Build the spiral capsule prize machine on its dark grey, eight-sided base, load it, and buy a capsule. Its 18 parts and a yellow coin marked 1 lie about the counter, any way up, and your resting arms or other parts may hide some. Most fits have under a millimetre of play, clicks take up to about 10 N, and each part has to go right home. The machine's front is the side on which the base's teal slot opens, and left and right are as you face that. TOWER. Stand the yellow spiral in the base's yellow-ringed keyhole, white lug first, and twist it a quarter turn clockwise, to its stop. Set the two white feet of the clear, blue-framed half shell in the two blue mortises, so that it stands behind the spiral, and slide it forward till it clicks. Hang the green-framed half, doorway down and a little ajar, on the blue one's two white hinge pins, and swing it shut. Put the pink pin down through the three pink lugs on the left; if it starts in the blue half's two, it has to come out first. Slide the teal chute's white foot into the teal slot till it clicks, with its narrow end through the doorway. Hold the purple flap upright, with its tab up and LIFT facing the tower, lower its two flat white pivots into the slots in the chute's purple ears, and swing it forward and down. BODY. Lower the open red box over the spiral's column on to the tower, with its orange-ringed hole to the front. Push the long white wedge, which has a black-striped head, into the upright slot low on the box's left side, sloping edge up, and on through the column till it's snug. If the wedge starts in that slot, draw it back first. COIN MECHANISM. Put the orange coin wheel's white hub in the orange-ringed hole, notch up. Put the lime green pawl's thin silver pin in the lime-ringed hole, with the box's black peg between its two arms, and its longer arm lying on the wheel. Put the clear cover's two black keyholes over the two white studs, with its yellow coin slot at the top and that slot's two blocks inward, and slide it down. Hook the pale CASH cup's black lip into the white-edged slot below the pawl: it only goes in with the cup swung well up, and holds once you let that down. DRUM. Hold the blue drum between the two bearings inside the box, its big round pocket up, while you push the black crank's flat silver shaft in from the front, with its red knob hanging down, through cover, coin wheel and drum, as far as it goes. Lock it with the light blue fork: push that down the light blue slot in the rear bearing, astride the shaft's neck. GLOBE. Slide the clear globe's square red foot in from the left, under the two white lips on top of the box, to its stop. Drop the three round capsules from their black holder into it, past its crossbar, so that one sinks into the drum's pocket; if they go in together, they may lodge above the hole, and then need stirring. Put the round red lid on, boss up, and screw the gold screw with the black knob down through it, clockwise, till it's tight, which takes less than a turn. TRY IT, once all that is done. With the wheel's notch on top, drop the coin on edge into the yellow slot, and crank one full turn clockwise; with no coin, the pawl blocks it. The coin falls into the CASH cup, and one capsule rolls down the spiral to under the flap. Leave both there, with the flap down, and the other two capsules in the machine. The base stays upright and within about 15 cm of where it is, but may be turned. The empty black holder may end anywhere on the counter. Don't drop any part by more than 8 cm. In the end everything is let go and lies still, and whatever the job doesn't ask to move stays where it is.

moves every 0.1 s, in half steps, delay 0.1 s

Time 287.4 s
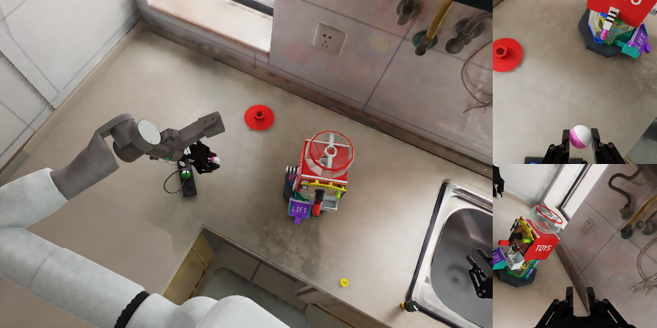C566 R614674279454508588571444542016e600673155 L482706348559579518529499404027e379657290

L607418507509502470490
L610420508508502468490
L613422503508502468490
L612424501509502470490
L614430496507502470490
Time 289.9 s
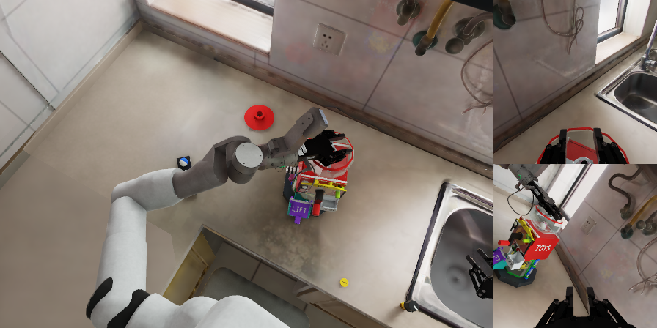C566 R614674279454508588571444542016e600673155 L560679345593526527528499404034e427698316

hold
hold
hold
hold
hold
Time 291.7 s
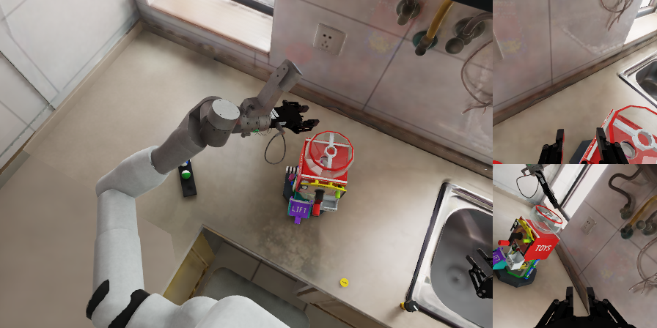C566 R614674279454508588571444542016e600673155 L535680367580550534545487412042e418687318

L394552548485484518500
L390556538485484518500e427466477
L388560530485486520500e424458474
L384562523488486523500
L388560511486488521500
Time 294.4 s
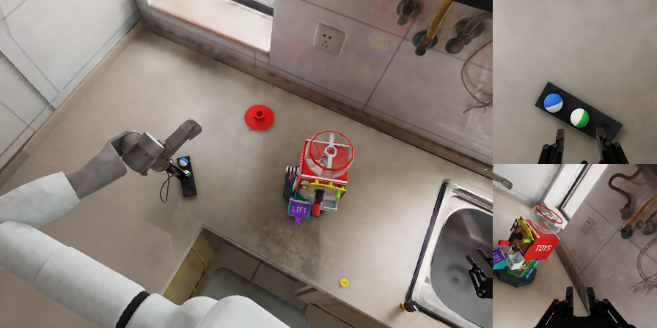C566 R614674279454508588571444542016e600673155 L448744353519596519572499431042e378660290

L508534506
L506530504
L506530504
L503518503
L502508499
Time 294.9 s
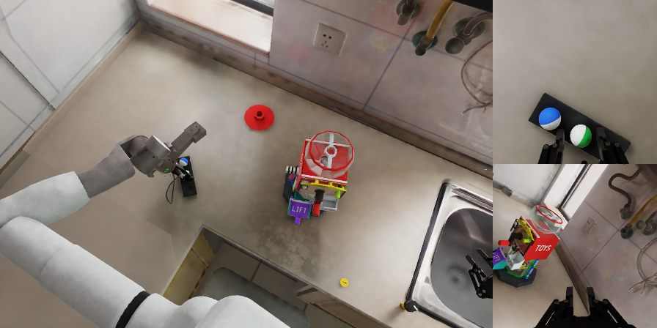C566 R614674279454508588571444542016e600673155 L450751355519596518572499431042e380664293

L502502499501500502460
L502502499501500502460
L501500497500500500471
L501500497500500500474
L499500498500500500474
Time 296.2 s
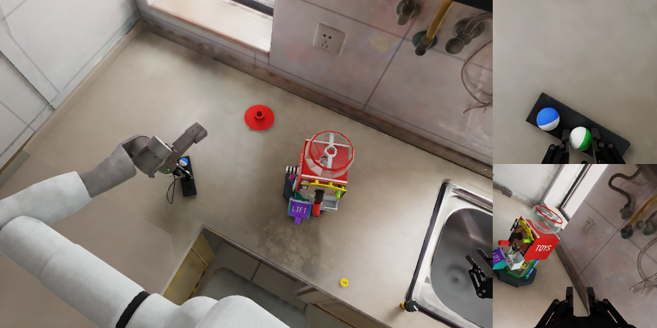C566 R614674279454508588571444542016e600673155 L450751355518597518573499431027e380665293

L499458503
L516434511504500488490
L534418514506500475490
L557410519509500463490
L570410521509500457490
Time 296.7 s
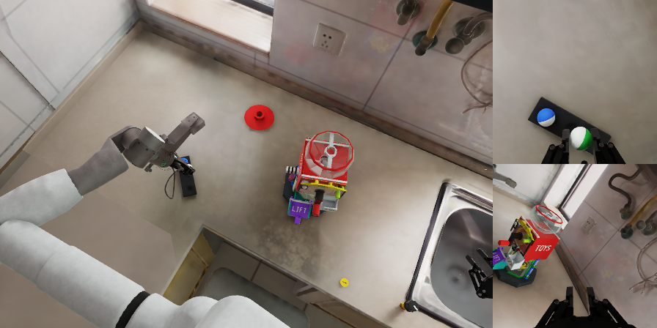C566 R614674279454508588571444542016e600673155 L456738356530593519572491431027e378660290

L578412519511502456490
L578412519512504460490
L580414514513506462490
L582412513513506462490
L582414511513506464490
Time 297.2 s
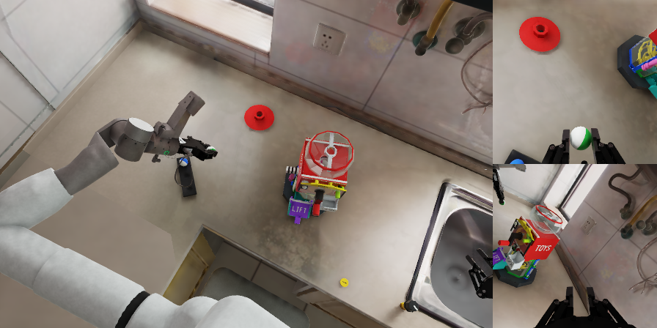C566 R614674279454508588571444542016e600673155 L478714360565572526562471427027e377658288

L583414511514508466490
L585414504515510470490
L587412503515512470490
L590412498515512474490
L588416499516512478490
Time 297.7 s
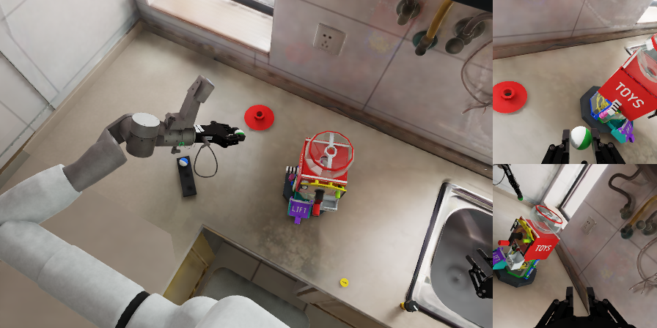C566 R614674279454508588571444542016e600673155 L499693362583548527547466418027e381664294

L590416494517516482490
L590418492518516486490e562580560
L594422486518518492490e581582568
L599426480518520496490
L601434473520524508490
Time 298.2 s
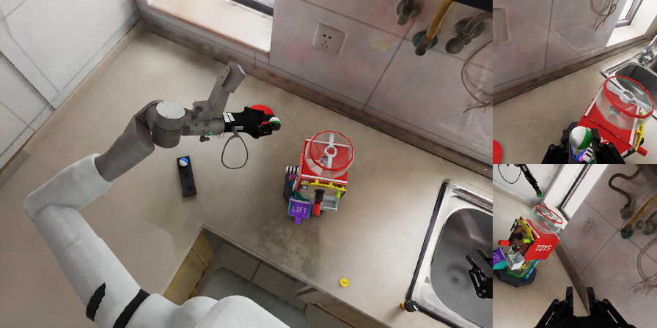C566 R614674279454508588571444542016e600673155 L520676359590538522532475409027e395676307

L603438466522528516490
L598452459520532529490
L589464458517532541490
L569478461514526548490
L548490467512522551490
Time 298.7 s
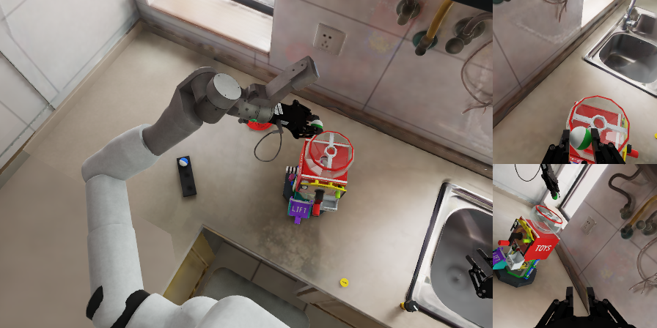C566 R614674279454508588571444542016e600673155 L543667350581558505510494401027e422668323

L513520481509512558490
L495540485505504559490e566314457
L485544499505500541490
L482536510505498522490
L489536506501498508490
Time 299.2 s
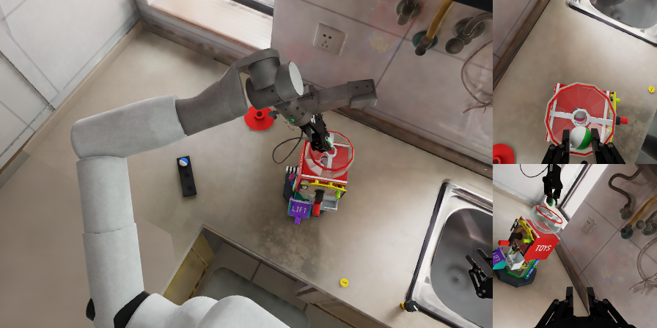C566 R614674279454508588571444542016e600673155 L546674343552585500502499400027e435631320

L496532501
L499524498e495482491
L498514501e496472487
L494506508
L497502503
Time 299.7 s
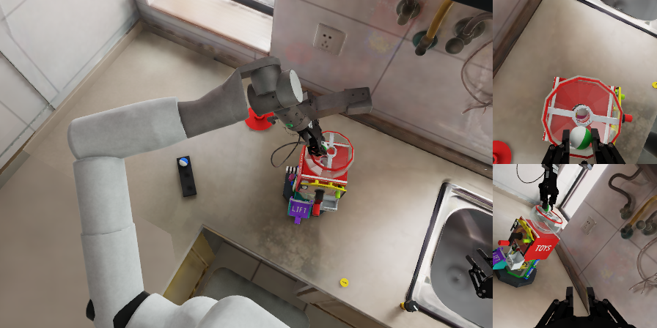C566 R614674279454508588571444542016e600673155 L545680343550587500502499400027e435629319

L500500500500500500514
L500500500500500500507
L500500500500500500505
hold
hold
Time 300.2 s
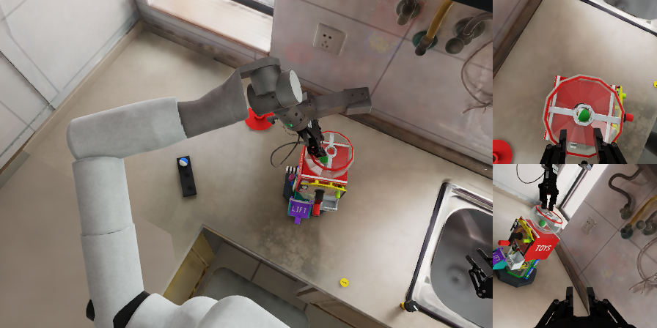C566 R614674279454508588571444542016e600673155 L545680344550587501502499400034e435628319

hold
hold
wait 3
L500494500
L500488500
L500470506500498500500
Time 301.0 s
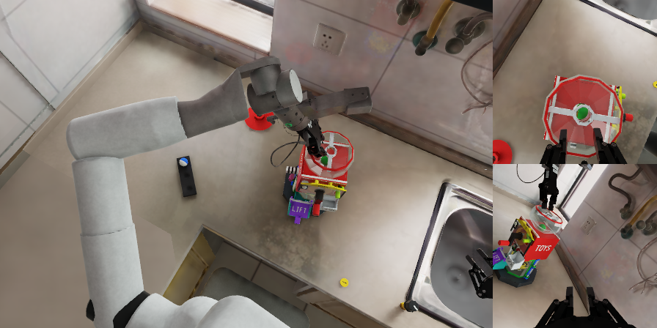C566 R614674279454508588571444542016e600673155 L545679343550587500502499400033e435628319

L500454513e511456475
L486458553500490500509e510456473
L468470595503482501509
L451500613501478502506
L448520603499480503500
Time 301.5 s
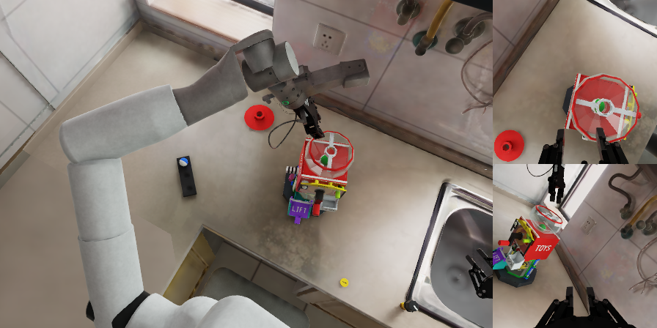C566 R614674279454508588571444542016e600673155 L541672355550587504510499400041e437622316

L436538595497480503500
L431546590497480503500
L423554580497480503500
L419560573497482503500
L414564564497482503500e466520505
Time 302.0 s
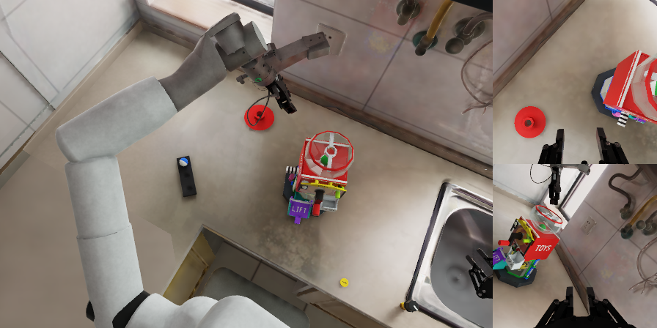C566 R614674279454508588571444542016e600673155 L525681377547588510525498403042e433626318

L411566555496480506500e463520504
L405566544496480508500
L404568534496482506500
L399570520496482506500
L399570512496482506500
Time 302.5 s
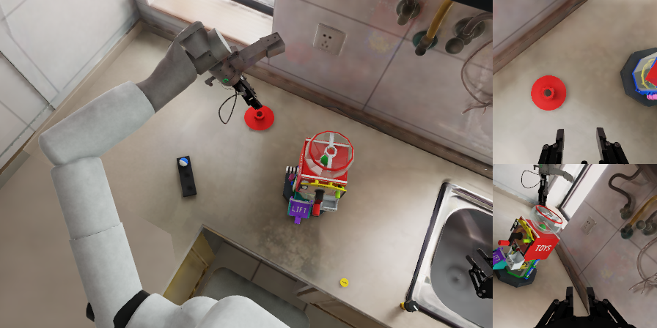C566 R614674279454508588571444542016e600673155 L503697389541590515541497409042e422632318

L400568497496482506500
L398568489494482508500
L400564478494484506500
L403560473496484506500
L405560460496484506500
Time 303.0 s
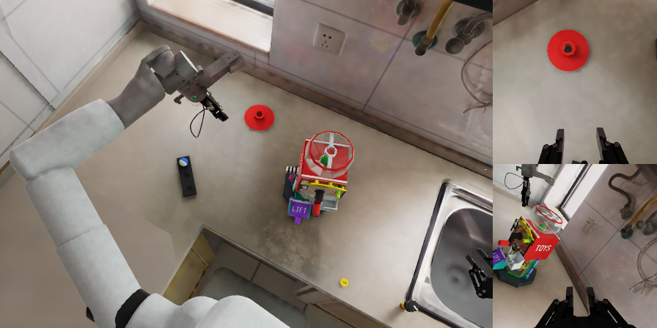C566 R614674279454508588571444542016e600673155 L478713388533593518555497416042e405640314

L409560452496484508500
L413558446496484506500
L416558441496486506500
L422560435496486506500
L428562433496486506500
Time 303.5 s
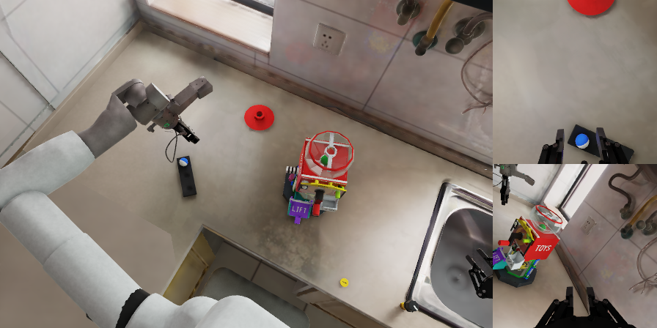C566 R614674279454508588571444542016e600673155 L455728376524595519566499425042e388651303

L448562439496488506500
L462560449496490506500
L481546466497496503500
L491534480496496501500
L498516492
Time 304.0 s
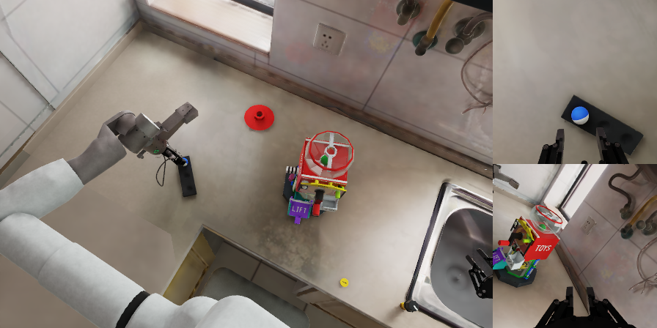C566 R614674279454508588571444542016e600673155 L445741364519596519573499431042e381659294

L499508496
hold
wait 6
L504516505
L509532510
L507538508
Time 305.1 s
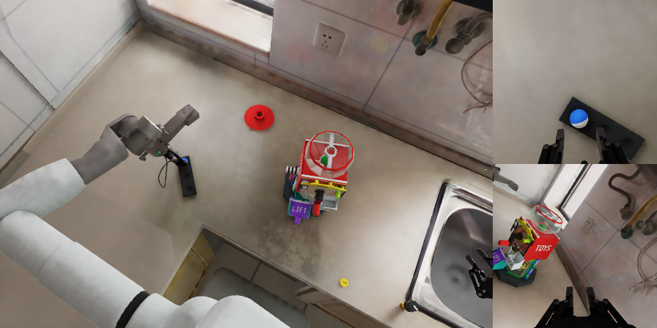C566 R614674279454508588571444542016e600673155 L446744365519596519573499431042e381659295

L504534505
L503532503
L503530503e508510510
L501518502e504512505
L498506501
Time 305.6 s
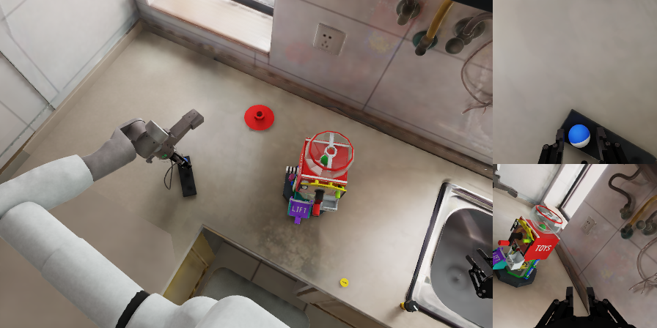C566 R614674279454508588571444542016e600673155 L447751366518597518573499431042e384658299

L496502501501500502460
L499498503503500501460
L501498502502500499471
L502498499499500498474
L500500500500500500474
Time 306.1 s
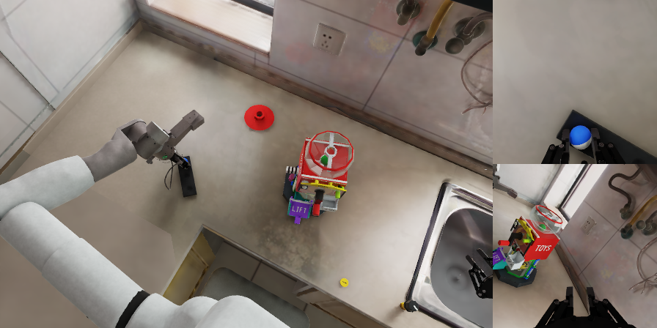C566 R614674279454508588571444542016e600673155 L447752366518597518573500431027e384658299

L499500503500500500474
hold
hold
hold
hold
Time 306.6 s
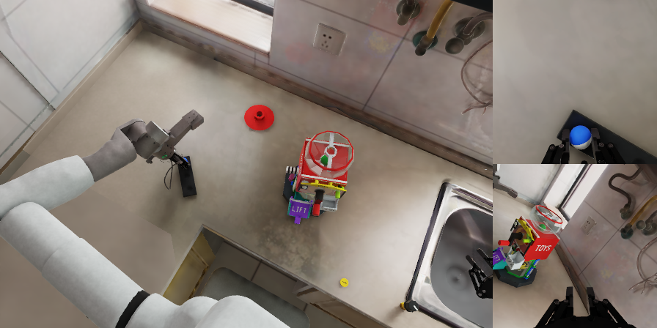C566 R614674279454508588571444542016e600673155 L447752366518597518573499431027e384658299

L500494500
L500488500
L500470500
L502458499
L513430508507502496490
L521408514511506494490
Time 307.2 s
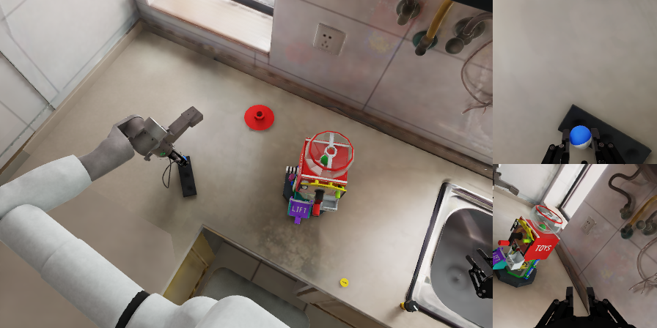C566 R614674279454508588571444542016e600673155 L447746366518597518572499431027e383658298

L544392517516508491490
L562390515518510486490
L575396511518512486490
L578404508518512486490
L586410506518512486490
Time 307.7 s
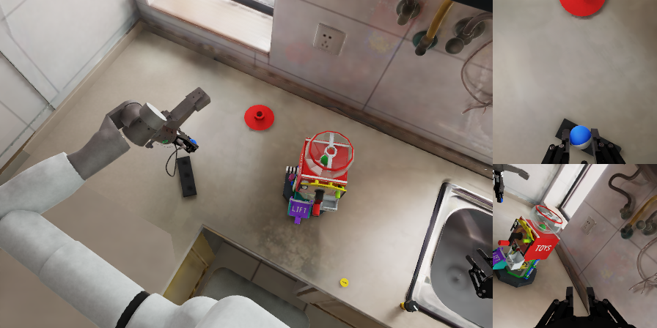C566 R614674279454508588571444542016e600673155 L460721369529591529567502426027e382657297

L591412502518512486490
L596418498518514486490
L597422495518514484490e521490525
L598426491517514482490e523492526
L601432488515514482490
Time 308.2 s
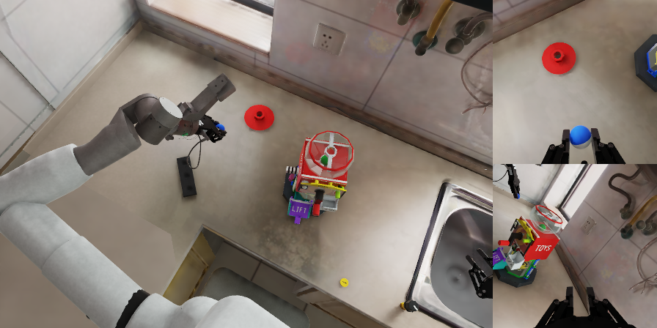C566 R614674279454508588571444542016e600673155 L486698369547579539558506419027e388652302

L604438483513514483490
L606438482513514483490
L605440480513514481490
L606442478512514479490
L605448474512512479490
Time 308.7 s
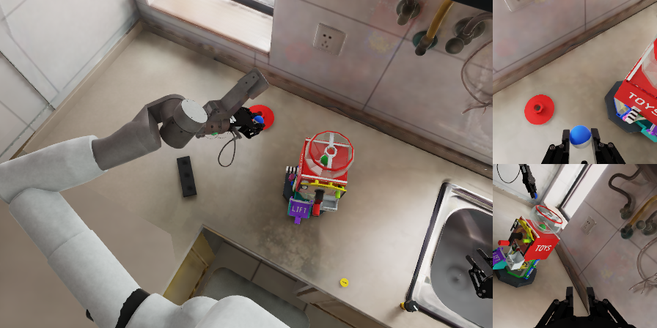C566 R614674279454508588571444542016e600673155 L510684365562567541550506414027e395648309

L606452470510512480490e545504536
L608456465510514478490e550512536
L610460462509516476490
L606468459507516477490
L610470456506516475490
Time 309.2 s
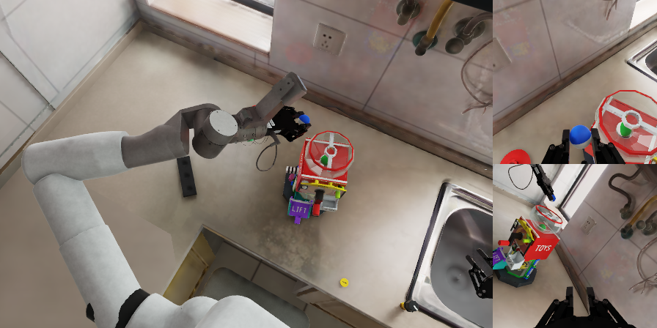C566 R614674279454508588571444542016e600673155 L537672357579548538541506409027e406648317

L608490450503518472490e557538534
L604508445503518470490e557558532
L564540458497514478490
L529558472498510488490
L506554492
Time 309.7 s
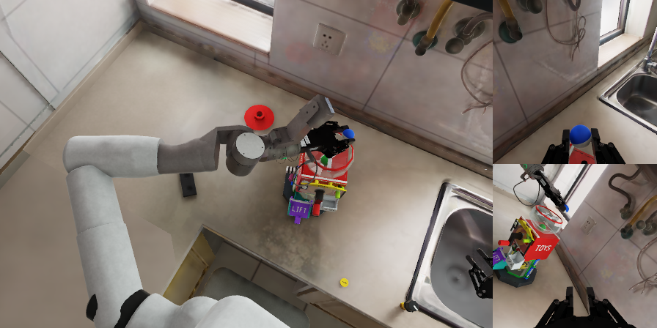C566 R614674279454508588571444542016e600673155 L560671346592527528529501404027e418656323

L501546496
L498526501
L497518499
L500508500
L500506500
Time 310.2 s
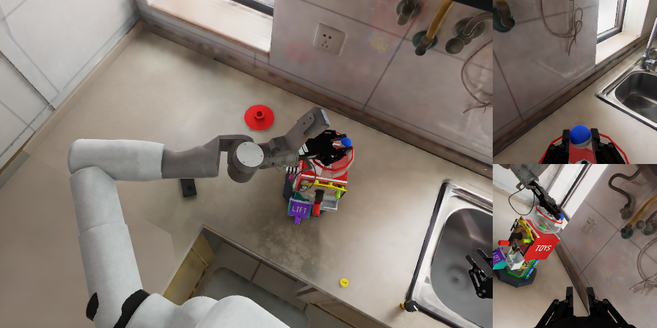C566 R614674279454508588571444542016e600673155 L560678345593526527528501404027e418659323

L498504501498498501514
L498504501498500501507
L500502500500500500505
hold
hold
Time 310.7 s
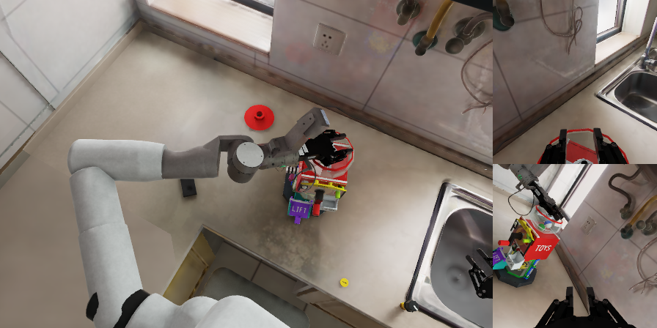C566 R614674279454508588571444542016e600673155 L560679346593526527528500404034e418660323

hold
hold
hold
hold
hold
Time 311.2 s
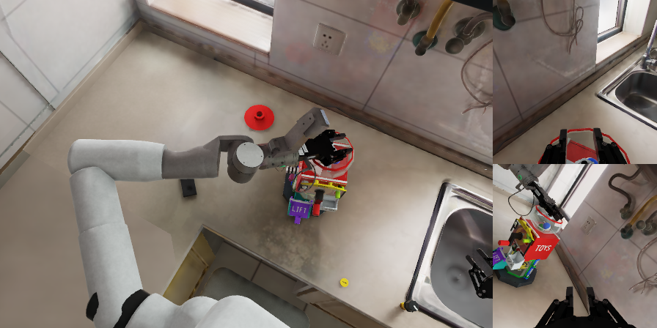C566 R614674279454508588571444542016e600673155 L560679346593526527528500404034e418660323

hold
hold
hold
hold
hold
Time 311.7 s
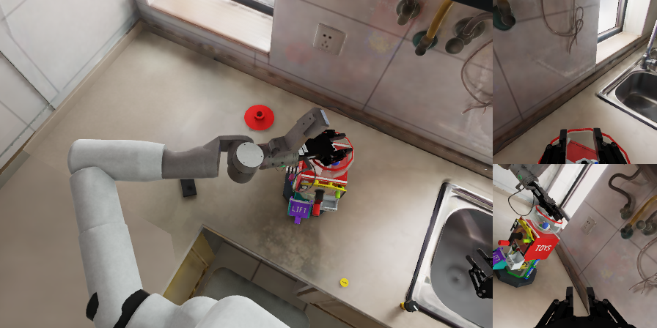C566 R614674279454508588571444542016e600673155 L560679346593526527528500404034e418659323

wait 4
L499494498
L499488498
L496464499
L494444500504502499500
L454436502527510498516
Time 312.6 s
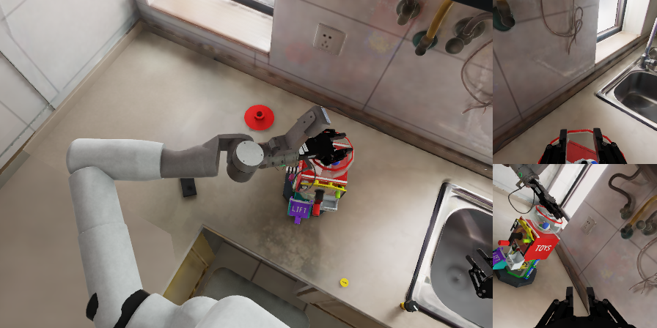C566 R614674279454508588571444542016e600673155 L559676345592527527528500404034e416659322

L414446501544518500516
L392484517549520507512e393514444
L394514522551522513500e405522441
L402538534546522519500
L409544538545524523500
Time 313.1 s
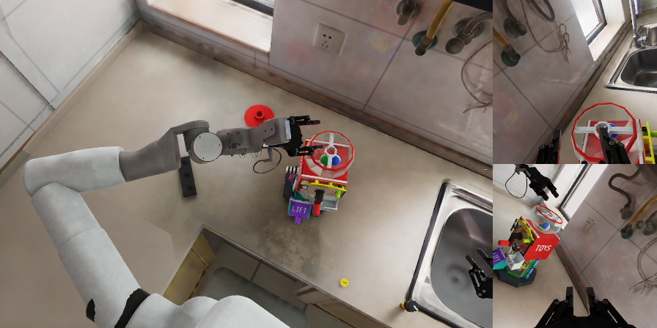C566 R614674279454508588571444542016e600673155 L539670347596523518508541409050e398659313

L421550549543524528500
L429550553542524531500
L438552556540522533500
L445554558538522534500
L455554557537522536500e521508518
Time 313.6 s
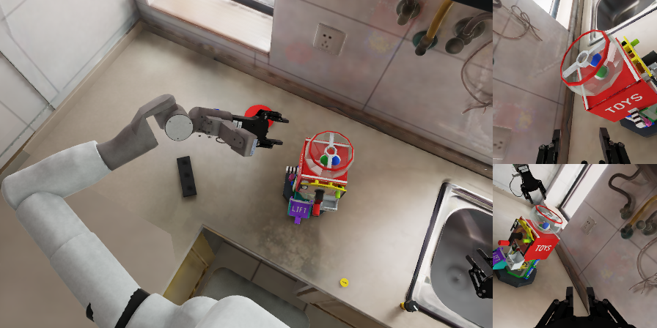C566 R614674279454508588571444542016e600673155 L521684357590543508472570434050e392659308

L460556559538522538500e529508524
L469558559534520539500
L474562561533518544500
L480562561534518546500
L485562562534518546500
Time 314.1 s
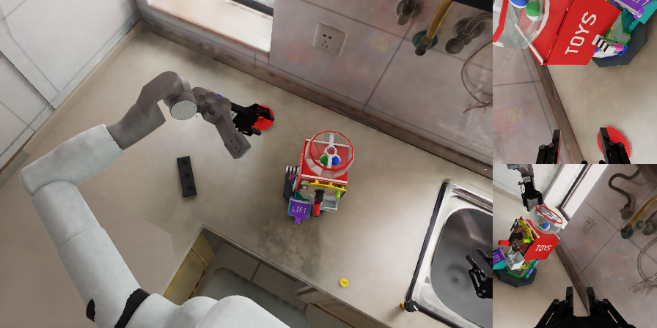C566 R614674279454508588571444542016e600673155 L511702373567574513432567470050e402659315

L490568564532516546500
L492570566530514547500e569508536
L496576566531512549500e577514536
L503580566530510547500
L507586567529508549500
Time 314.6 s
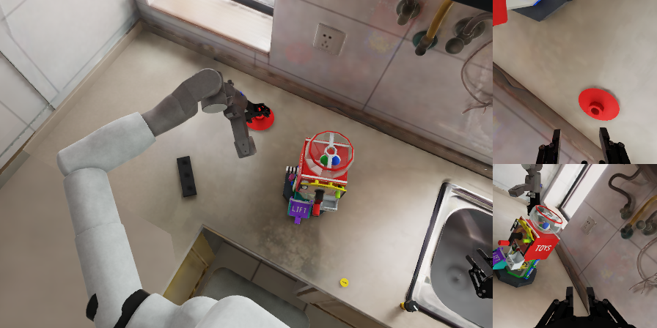C566 R614674279454508588571444542016e600673155 L509721391533589531407536496050e420659323

L505592568529506551500
L508582556524506543500
L507574546519504534500
L502550533513500521500
L501534516507500515500
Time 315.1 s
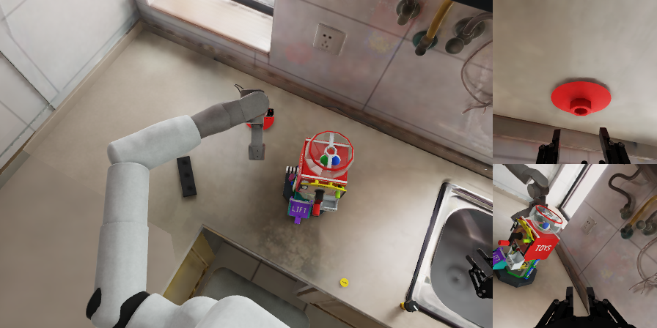C566 R614674279454508588571444542016e600673155 L510739404505587549400503505050e439662327

L499514511504498507500
L499506504
hold
L496498501
L496498501
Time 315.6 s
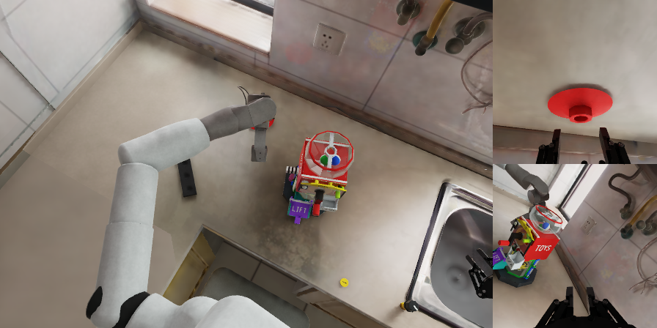C566 R614674279454508588571444542016e600673155 L511741405502586550400500504050e443664327

hold
hold
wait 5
L499516511498502501500
L501532521498504501500
L498540520
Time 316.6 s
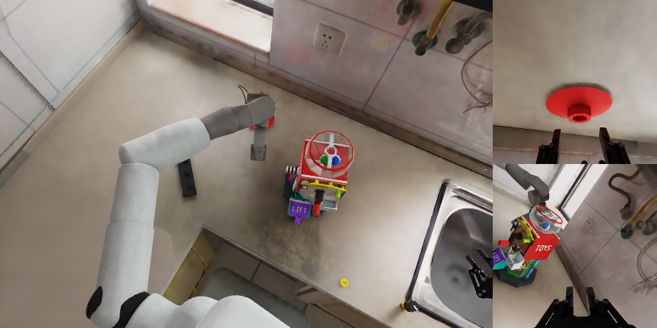C566 R614674279454508588571444542016e600673155 L510742407502586550400500505050e444665327

L499538515
L501534515
L502532514
L502520506
L500510500
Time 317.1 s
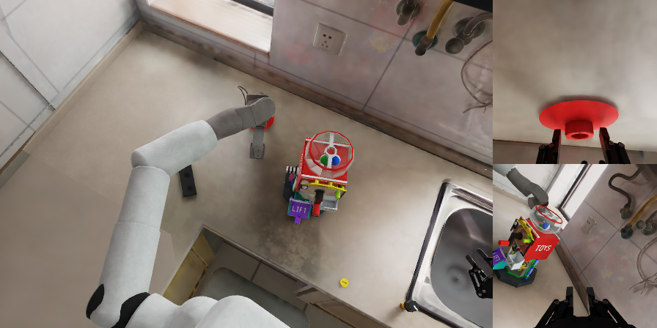C566 R614674279454508588571444542016e600673155 L510750412502587550400499505050e449668326

L502504499499502498460
L502504499499502498460
L499504498498502501462
L499504496498502501465
L499504498500500500465
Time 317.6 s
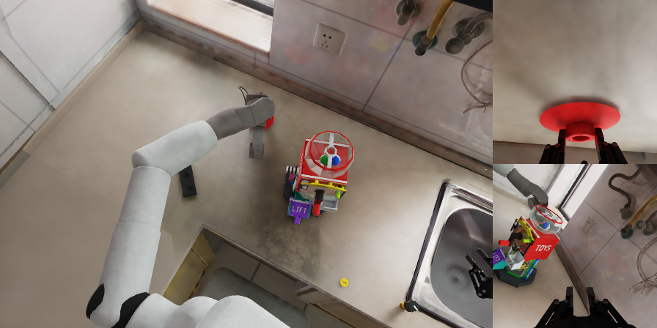C566 R614674279454508588571444542016e600673155 L510750412503587550400500506036e450669326

L501504497500500500465
L501504497
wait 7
L499496498
L499490498
L500472500
L501456504
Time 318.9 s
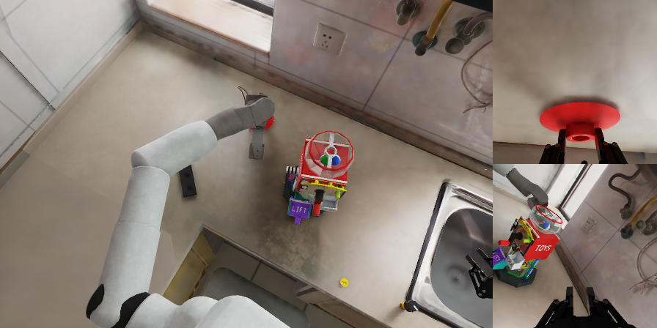C566 R614674279454508588571444542016e600673155 L510750411503587549400499507036e449668327

L502434506
L503424501
L500398487501504497490
L496380474501506497490
L494370464503508497490
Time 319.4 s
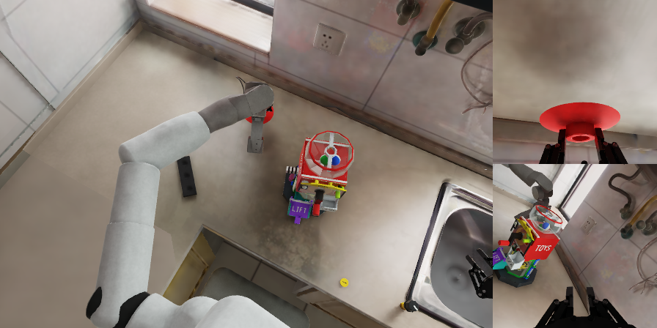C566 R614674279454508588571444542016e600673155 L508731408503587548400499508036e442660327

L495374453503510497490e435460494
L496380442503510497490e438462491
L498382437503510495490
L502384434503512497490
L503386432503512497490
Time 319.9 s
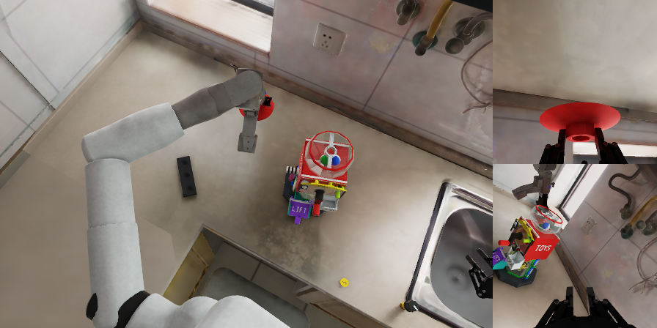C566 R614674279454508588571444542016e600673155 L506704393507587548401499516036e429648325

L510390427503512497490
L516390425504512499490e478416471
L521394424504512499490e488402464
L524396425506514500490
L538404422506514500490
